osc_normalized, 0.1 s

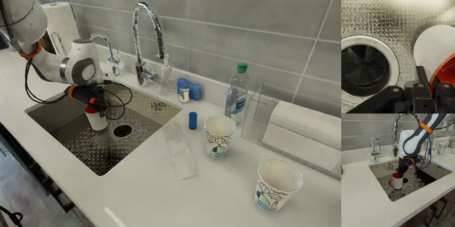R 558 285 -74, -2 7 -100, -18 98 8, 6. Camera 219 -460 498, 58 53 -62, 64 -76 -5

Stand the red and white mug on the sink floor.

[-0.001, 0.000, -0.017, 0.000, 0.000, 0.000, 1.00]
